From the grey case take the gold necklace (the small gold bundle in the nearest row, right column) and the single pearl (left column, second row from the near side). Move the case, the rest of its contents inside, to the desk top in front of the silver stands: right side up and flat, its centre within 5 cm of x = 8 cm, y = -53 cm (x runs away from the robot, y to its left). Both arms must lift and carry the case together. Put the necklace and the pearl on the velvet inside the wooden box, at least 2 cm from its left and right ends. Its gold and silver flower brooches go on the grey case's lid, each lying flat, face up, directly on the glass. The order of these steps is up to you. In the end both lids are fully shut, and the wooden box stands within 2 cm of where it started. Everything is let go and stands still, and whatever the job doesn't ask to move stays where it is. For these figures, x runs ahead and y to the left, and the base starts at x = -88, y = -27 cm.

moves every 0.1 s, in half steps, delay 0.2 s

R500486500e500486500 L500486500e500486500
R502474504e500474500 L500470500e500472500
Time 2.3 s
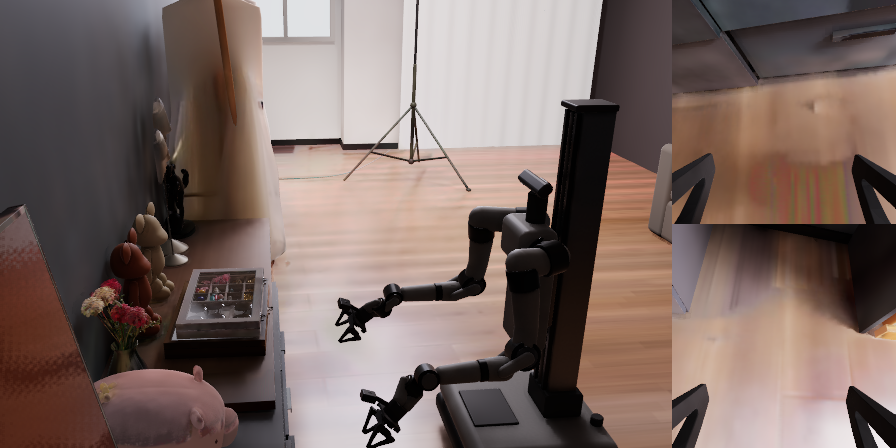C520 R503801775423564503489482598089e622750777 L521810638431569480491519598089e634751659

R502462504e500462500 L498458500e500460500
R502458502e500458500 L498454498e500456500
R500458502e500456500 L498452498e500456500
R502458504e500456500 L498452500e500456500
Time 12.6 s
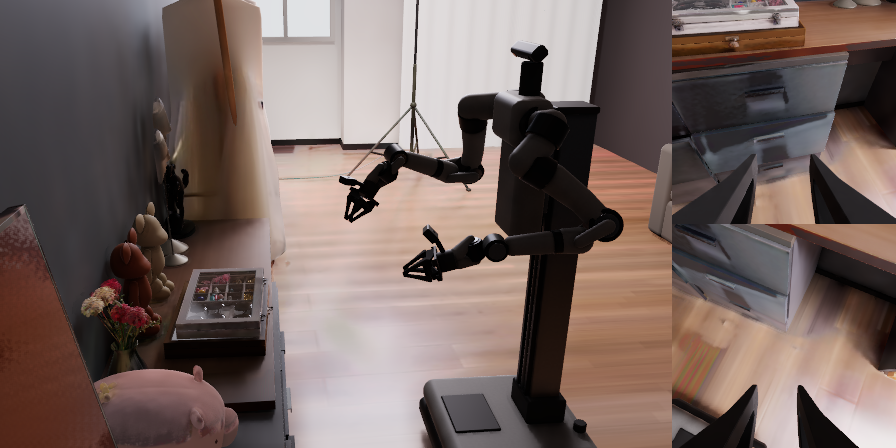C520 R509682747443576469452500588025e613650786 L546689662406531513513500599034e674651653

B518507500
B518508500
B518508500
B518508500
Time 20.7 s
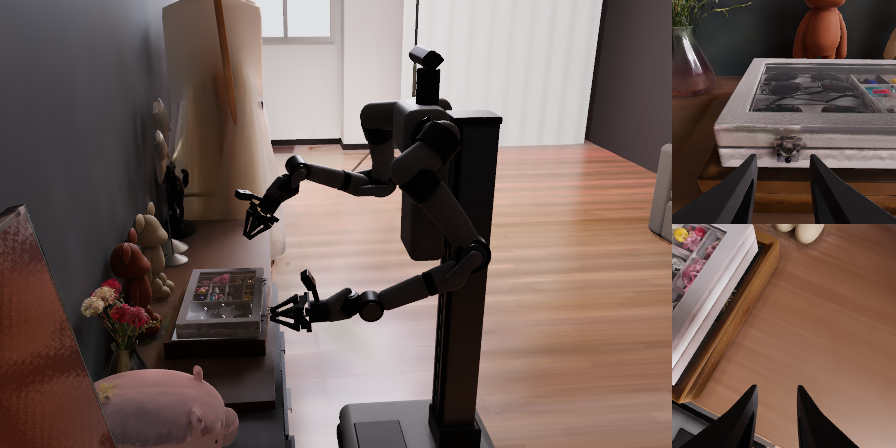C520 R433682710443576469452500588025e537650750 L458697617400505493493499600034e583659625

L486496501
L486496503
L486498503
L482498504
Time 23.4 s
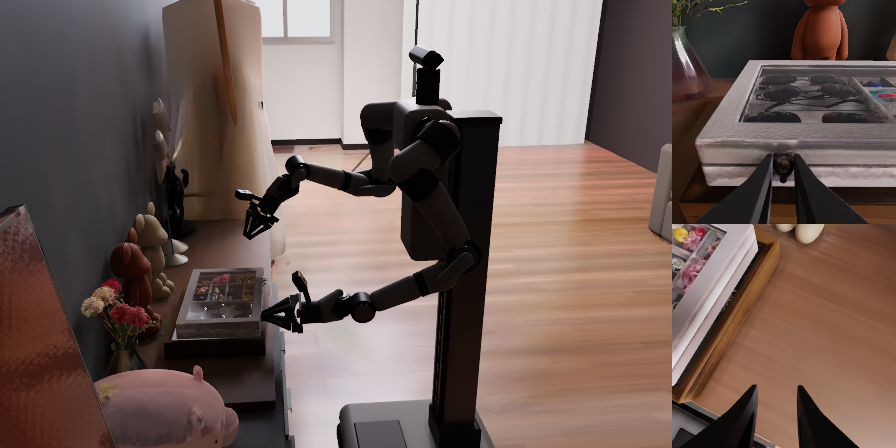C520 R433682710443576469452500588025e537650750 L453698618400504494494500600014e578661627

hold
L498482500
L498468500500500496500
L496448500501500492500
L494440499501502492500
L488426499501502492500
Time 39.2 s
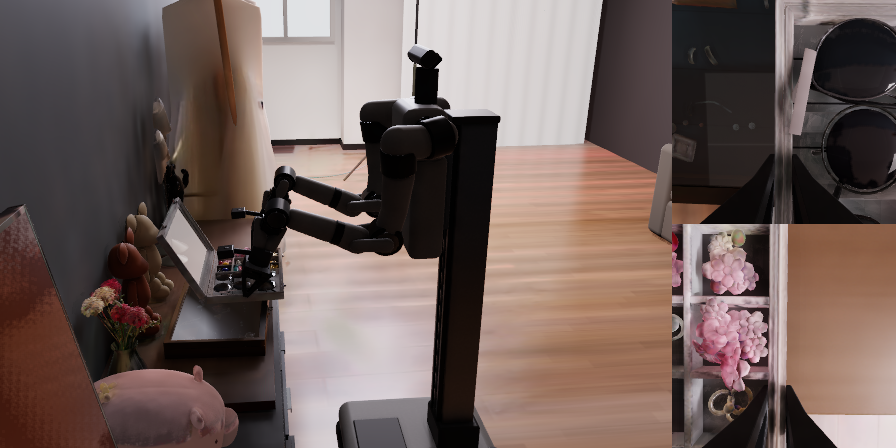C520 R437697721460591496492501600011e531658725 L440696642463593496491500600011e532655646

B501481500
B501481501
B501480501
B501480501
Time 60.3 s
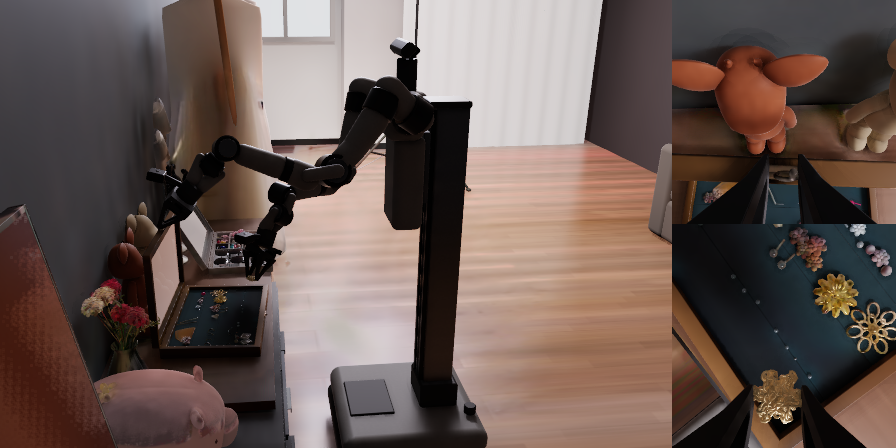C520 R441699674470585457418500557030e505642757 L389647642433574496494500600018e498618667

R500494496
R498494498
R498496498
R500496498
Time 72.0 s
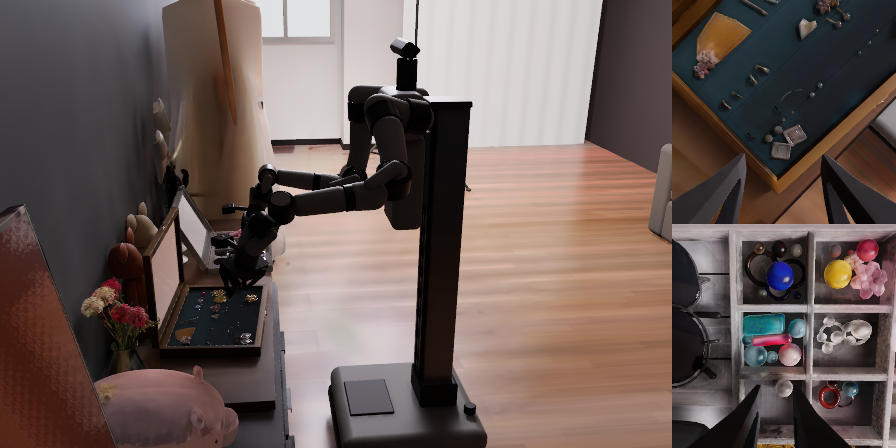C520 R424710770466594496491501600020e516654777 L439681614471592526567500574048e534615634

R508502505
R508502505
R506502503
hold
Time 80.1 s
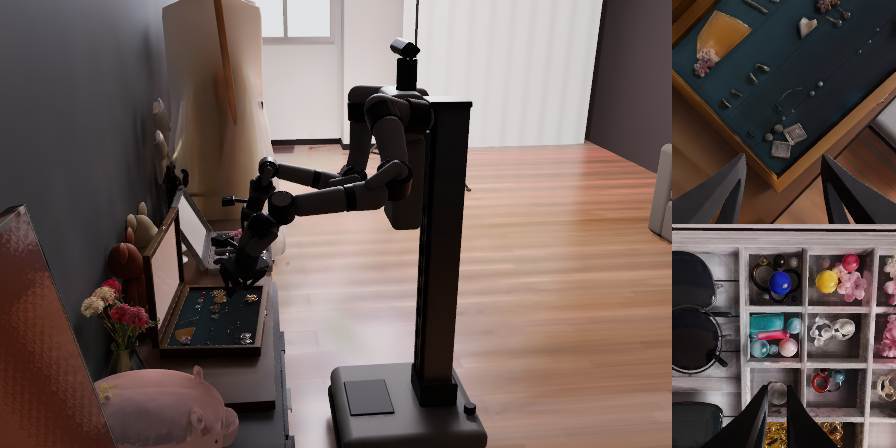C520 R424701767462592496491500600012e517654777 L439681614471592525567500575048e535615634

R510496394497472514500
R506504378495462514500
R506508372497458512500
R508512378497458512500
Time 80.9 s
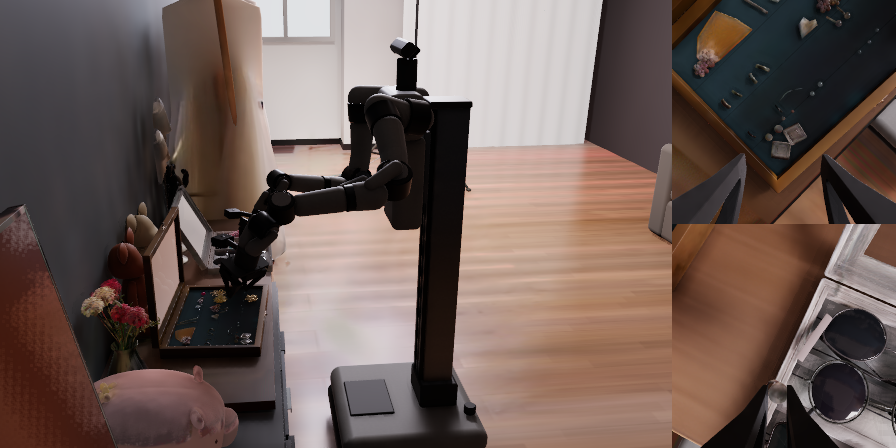C520 R427700717454582467444502583012e516653774 L439681614471592525567500575048e535615634

R514480377500454504500
R516478379500454504500
R519490407500470502500
R523502432502486502500
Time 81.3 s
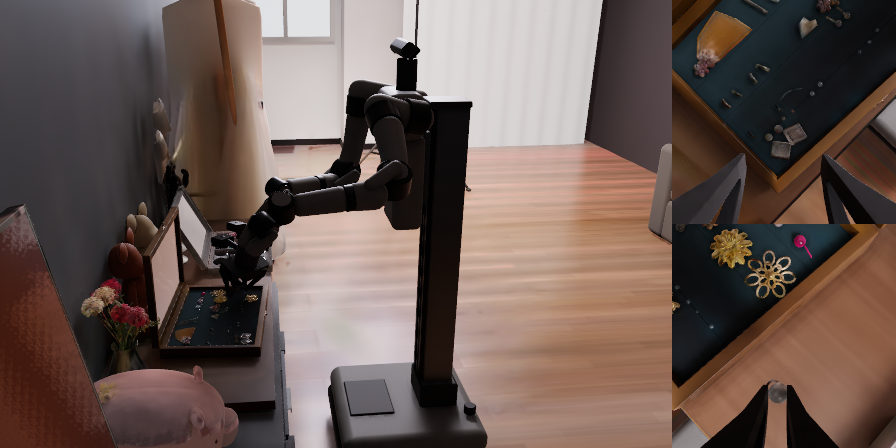C520 R432700692466581453420502560012e508647770 L439681614471592525567500575048e535615634

R529516445
R537526447
R532528461
R525528474
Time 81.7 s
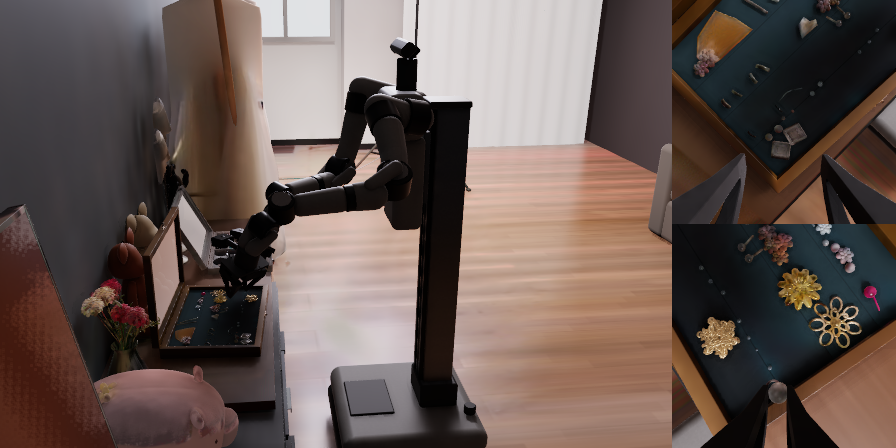C520 R436702679468581451416500554012e505644764 L439681614471592525567500575048e535615634

R511526489
R506524497
R502524500
R502526502
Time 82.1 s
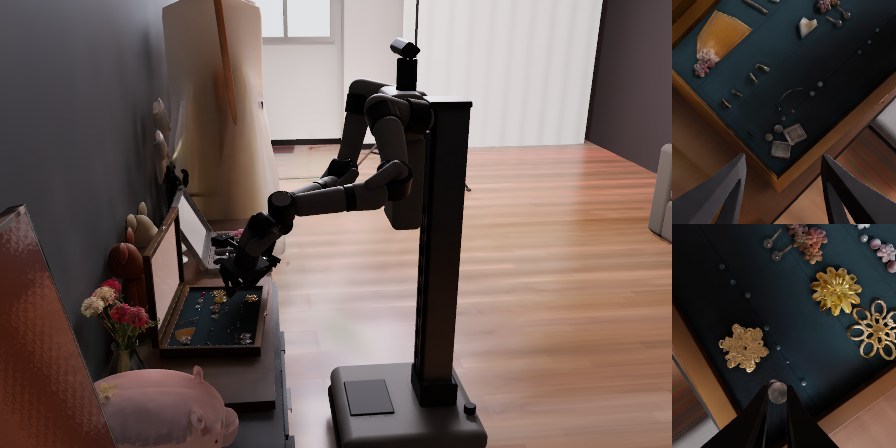C520 R439707676469581450416500554012e507645760 L439681614471592525567500575048e535615634

R502516500
R500506502
hold
hold
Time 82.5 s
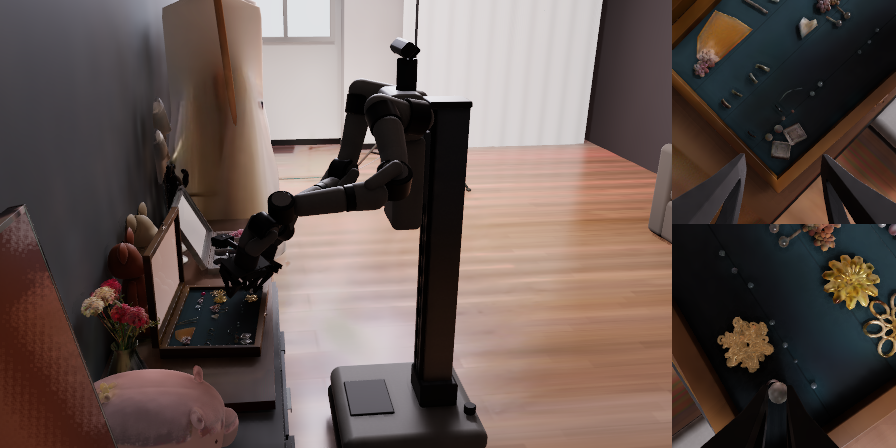C520 R440710675469581451415500553012e507645759 L439681614471592525567500575048e535615634

R498502504
R500502504
hold
hold
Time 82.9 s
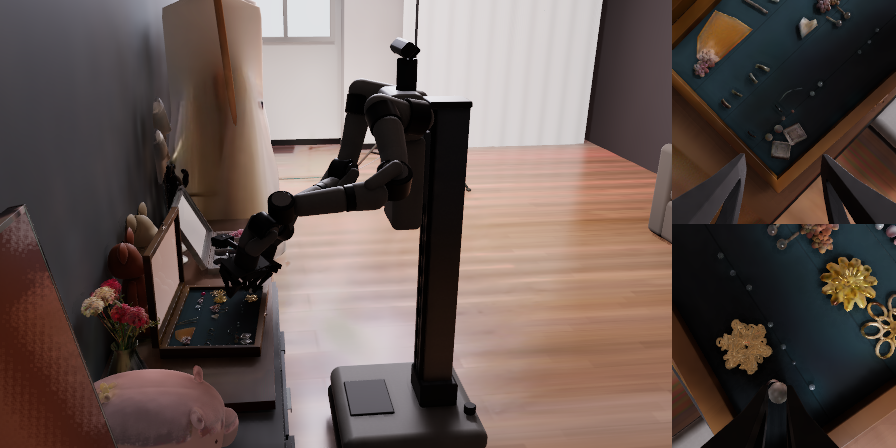C520 R440710675469581451416500554012e507645759 L439681614471592525567500575048e535615634

hold
hold
R500500502500500500514
R500500500500500500512
R500498500500500500508
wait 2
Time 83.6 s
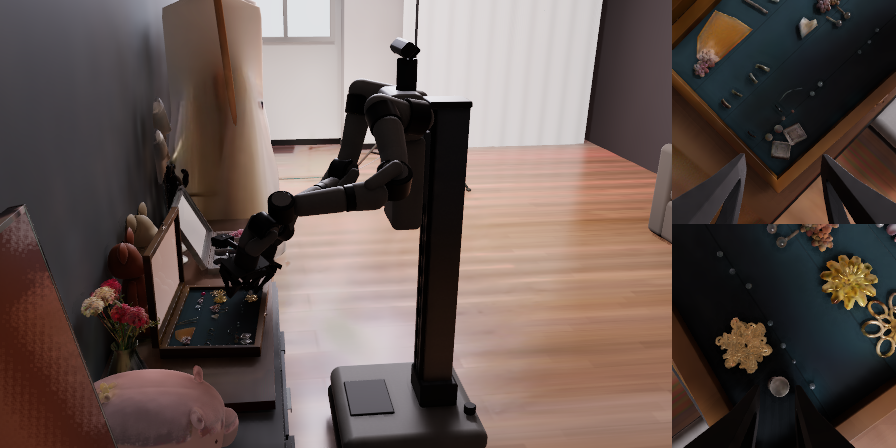C520 R440710675469581451416500554022e507645759 L439681614471592525567500575048e535615634

hold
R498482500
R496464502
R494446503
R493442507
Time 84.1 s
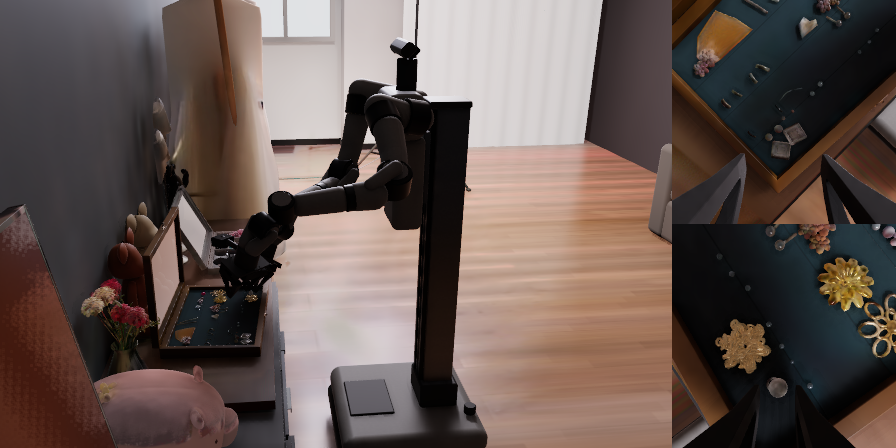C520 R439707676468581451416500555023e507645760 L439681614471592525567500575048e535615634

R489440527500502500500
R488440543498506502500
R484446579500512502500
R482448603500518500500
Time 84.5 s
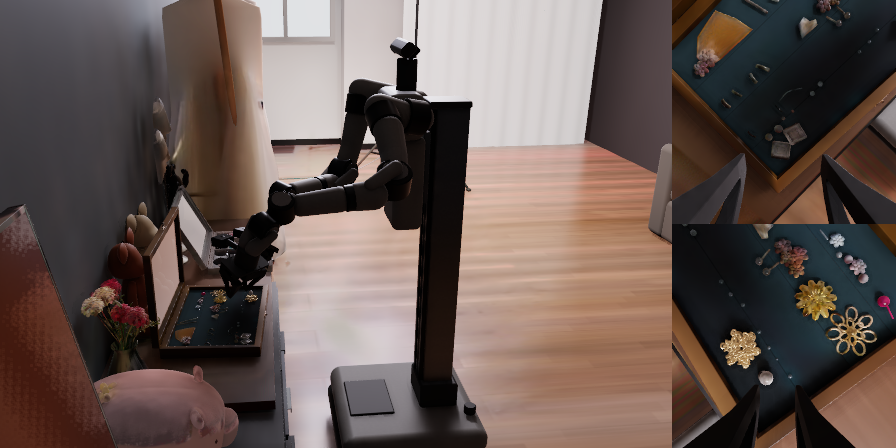C520 R437695680466580450417501556023e507646765 L439681614471592525567500575048e535615634

R471448616498522502500
R475454610498520502500
R466454603497524506500 L495500514498508500500
R452448598495528512500 L489504527496514498500
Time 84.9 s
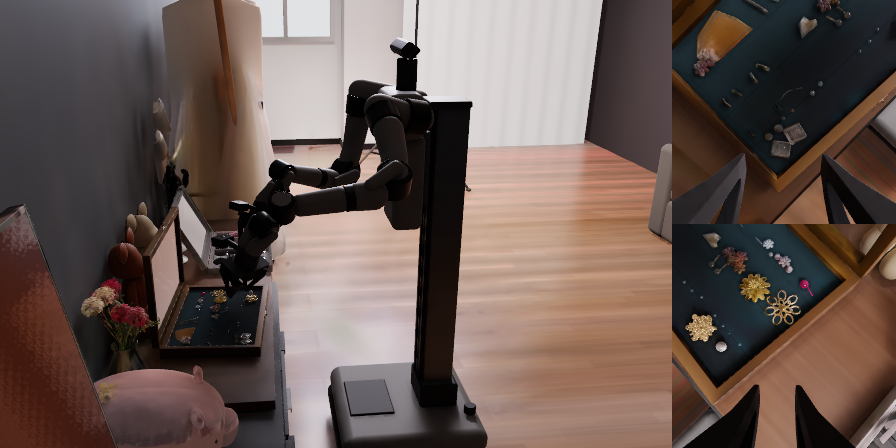C520 R431682700457578454426500568023e510649775 L439681614471592525567500575048e534615634

R447448593493530513500 L481508554494524495500
R445450591493530511500 L469508575494530497500
R443450589493530511500 L461510593492538497500
R443446587493528513500 L458512600492542497500
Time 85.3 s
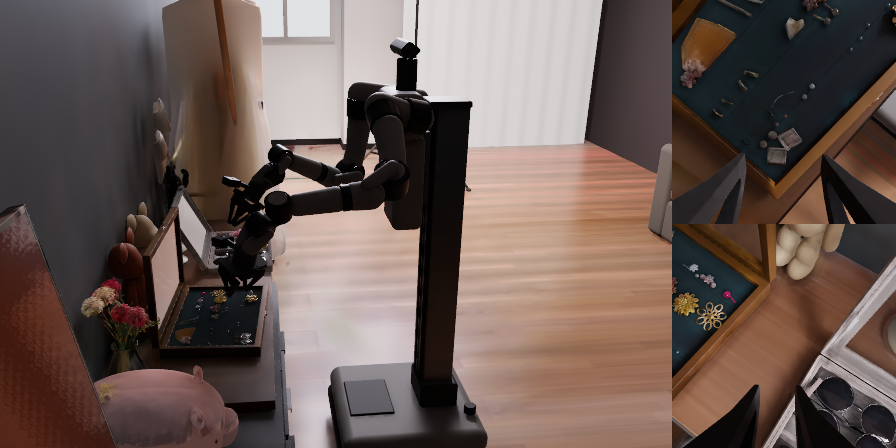C520 R420672718442571460441497581023e513651779 L438683619477594525574501567048e532615635

R441442585490528515500e494496501 L454510604492544497500
R438440584490530515500 L456510602490544497500
R436438582492530515500 L456510602490544497500
R436434578490528517500 L456510604492544497500
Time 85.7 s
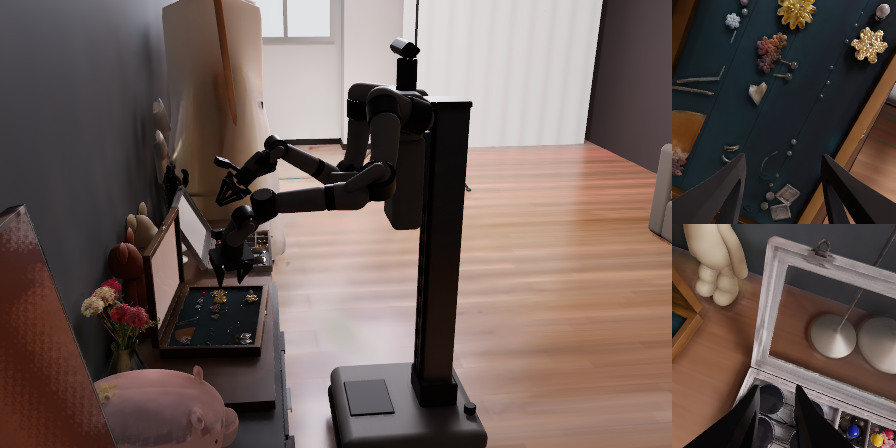C520 R408663738429564472461496592023e513651780 L430686639487596524591502542048e524617640

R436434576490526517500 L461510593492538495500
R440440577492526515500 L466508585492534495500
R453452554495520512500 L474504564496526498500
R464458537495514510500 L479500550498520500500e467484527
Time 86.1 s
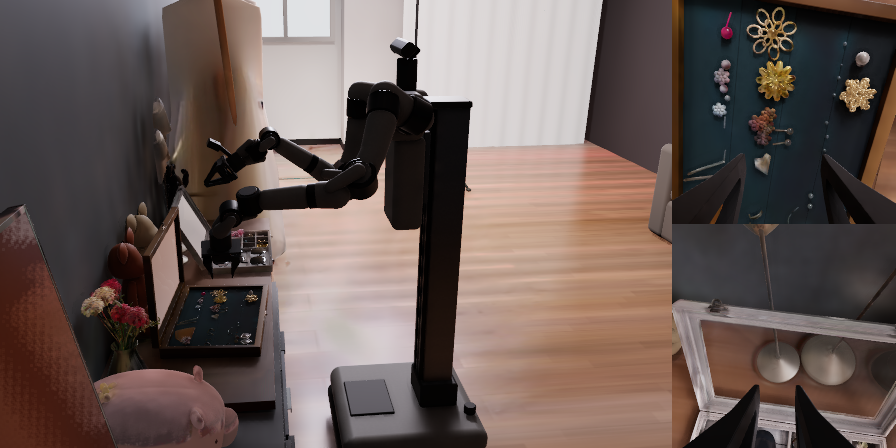C520 R394651758417554487484499599023e509650777 L422690659497598519599501512048e513618649

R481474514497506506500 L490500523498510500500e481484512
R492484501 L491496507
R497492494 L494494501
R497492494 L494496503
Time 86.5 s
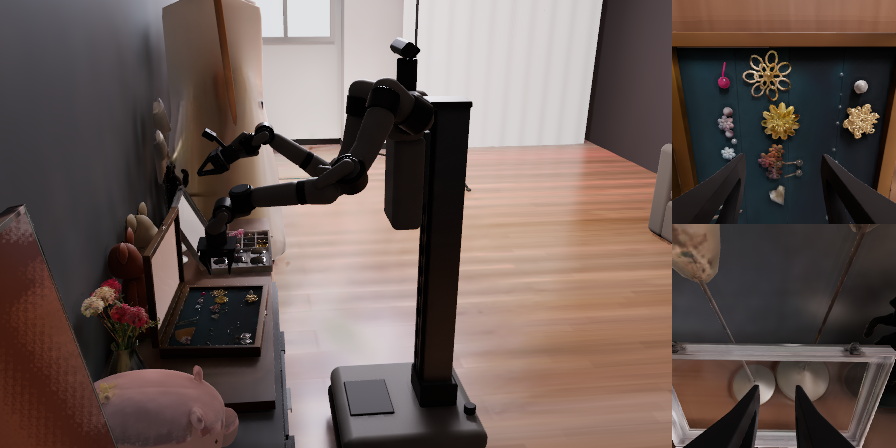C520 R390647764414550492491501600023e507648775 L420691665500598517600499503048e509617653

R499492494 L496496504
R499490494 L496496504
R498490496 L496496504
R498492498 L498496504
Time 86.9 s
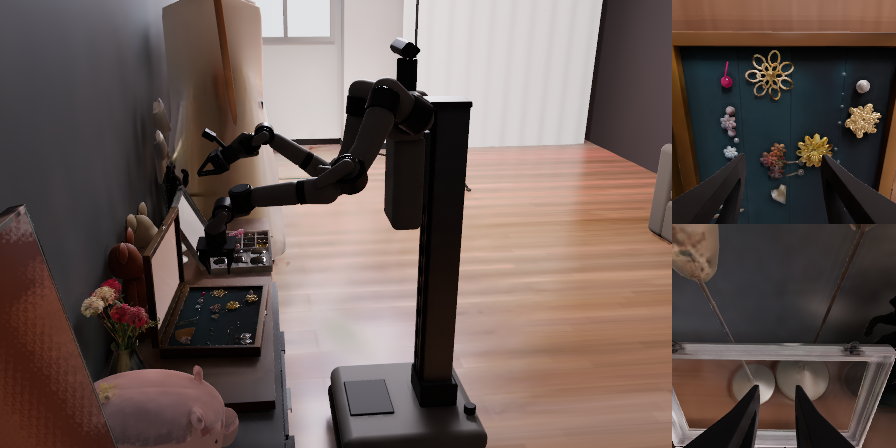C520 R390647764414551492491501600023e506648775 L420690665500598517600500503048e508617653

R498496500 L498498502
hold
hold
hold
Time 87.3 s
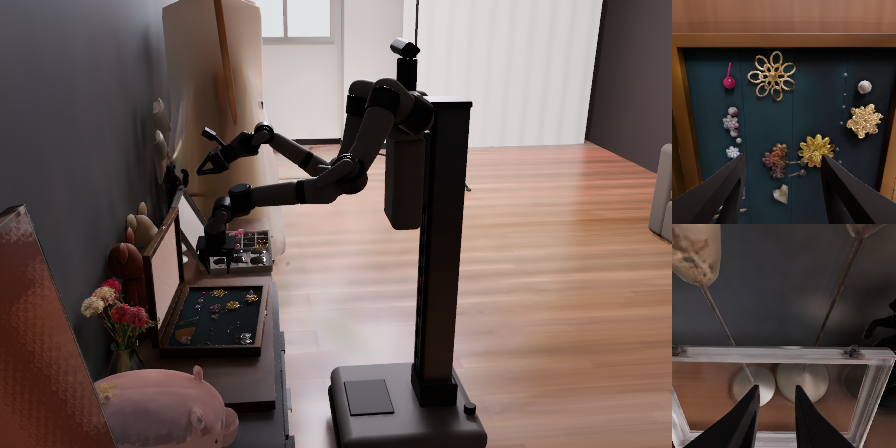C520 R389646764414550492491500600023e506649775 L420690665499598518600500503048e508618653

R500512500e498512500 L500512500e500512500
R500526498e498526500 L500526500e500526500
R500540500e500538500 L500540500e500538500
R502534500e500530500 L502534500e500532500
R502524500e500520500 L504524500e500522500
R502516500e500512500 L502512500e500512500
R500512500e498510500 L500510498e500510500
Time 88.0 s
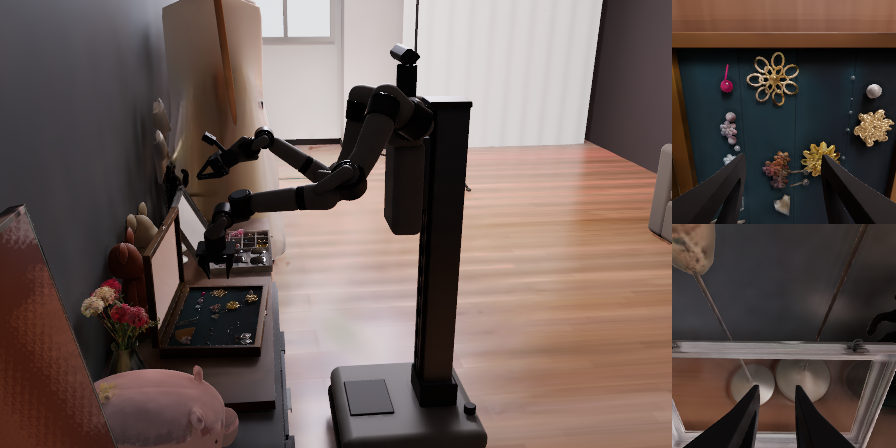C520 R389650764414550492491500600023e506652775 L419695665499598518600501503048e508621653

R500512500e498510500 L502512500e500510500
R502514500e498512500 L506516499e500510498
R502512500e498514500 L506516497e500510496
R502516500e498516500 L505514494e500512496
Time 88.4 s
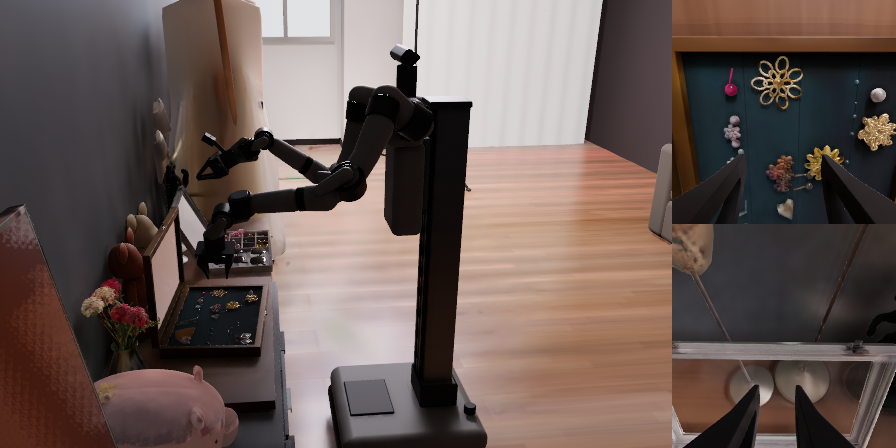C520 R389650764413549492491500600023e506653775 L419695666498598519600501503048e508622654

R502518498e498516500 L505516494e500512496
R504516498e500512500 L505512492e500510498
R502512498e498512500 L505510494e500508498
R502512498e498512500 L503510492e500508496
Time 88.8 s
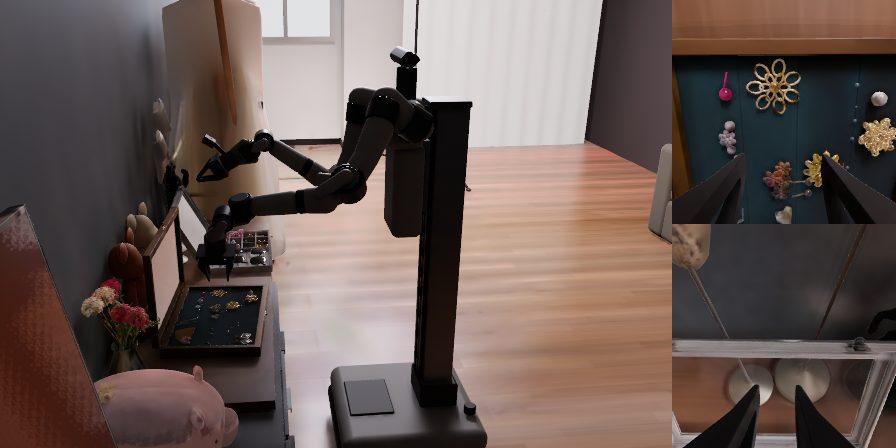C520 R389652764413549492491500600023e506654775 L419696666499598519600501502048e508623654

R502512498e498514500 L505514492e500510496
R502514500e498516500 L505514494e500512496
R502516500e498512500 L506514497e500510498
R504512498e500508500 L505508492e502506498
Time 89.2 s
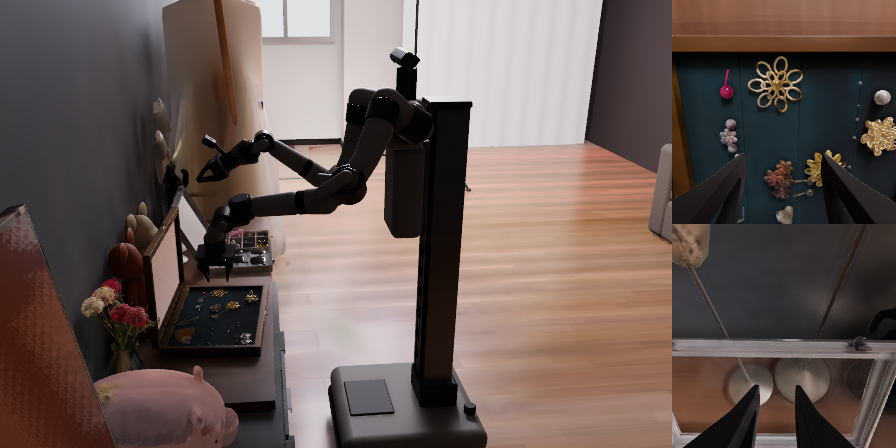C520 R389653764413549492491500600023e506655775 L419698666499598519600501502048e508624654

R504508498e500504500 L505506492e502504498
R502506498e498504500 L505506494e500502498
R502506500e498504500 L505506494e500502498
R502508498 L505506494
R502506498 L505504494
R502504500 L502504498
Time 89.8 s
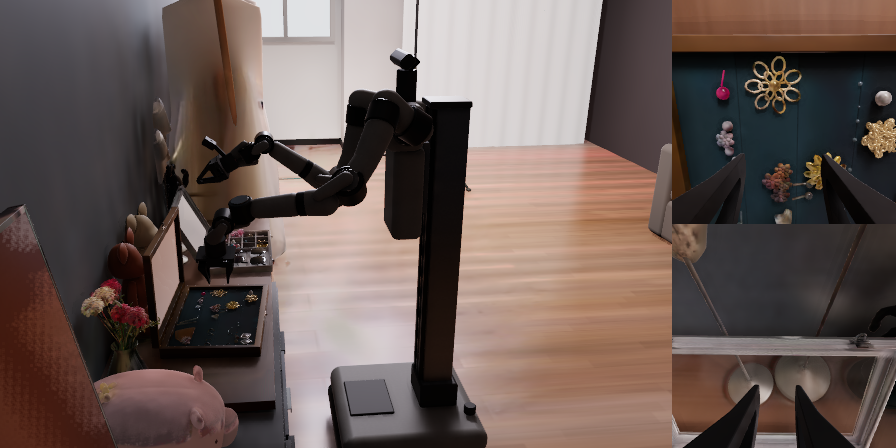C520 R389654764413549492491500600023e506656775 L419698666499598519600501502048e508625653

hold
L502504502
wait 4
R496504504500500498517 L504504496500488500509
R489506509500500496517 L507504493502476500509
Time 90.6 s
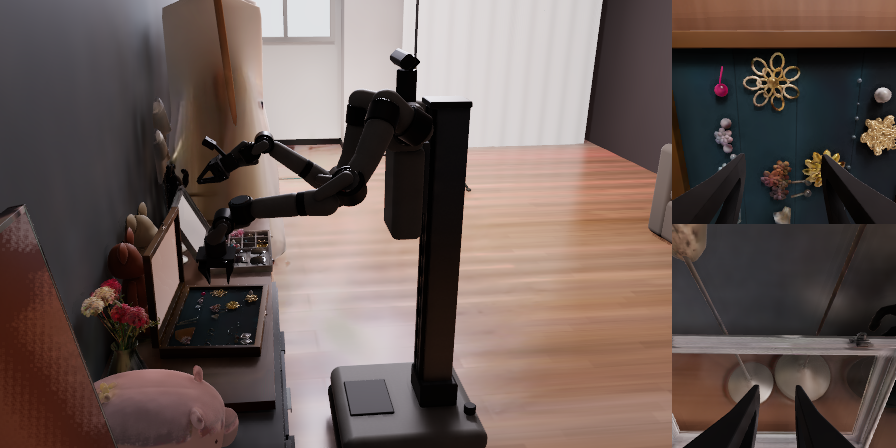C520 R389654764413550492491500600023e506655775 L419698665499598518600501502048e509625653

R482510518501500494509 L513508489506468503505
R475506528501500494500 L517512486506464503500
R471506531501500494500 L518514484506462501500
R469508533501500492500 L516512483506462503500
